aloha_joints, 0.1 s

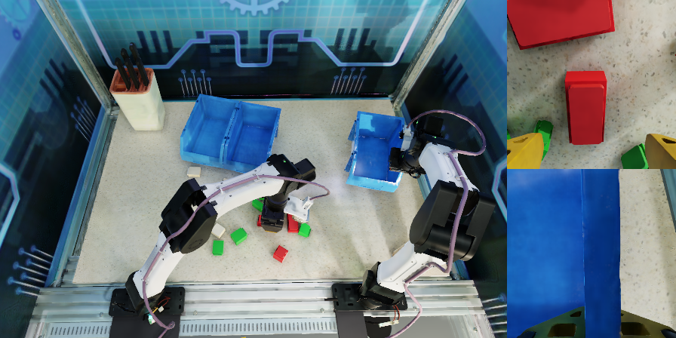R joints -21 98 71 -40 0 -7, 369 -448 107, 37 -13 -92, -25 -97 4, 11. L joints -57 127 108 -74 2 43, 222 -45 70, -6 4 -100, -98 19 6, 60. Camera -118 22 918, 51 -2 -86, -2 -100 1
[-0.997, 2.224, 1.890, -1.290, 0.030, 0.750, 0.62, -0.364, 1.712, 1.243, -0.701, -0.002, -0.121, 0.11]

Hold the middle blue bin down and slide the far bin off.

[-1.007, 2.183, 1.850, -1.234, 0.014, 0.766, 0.62, -0.373, 1.760, 1.219, -0.647, -0.048, -0.121, 0.00]
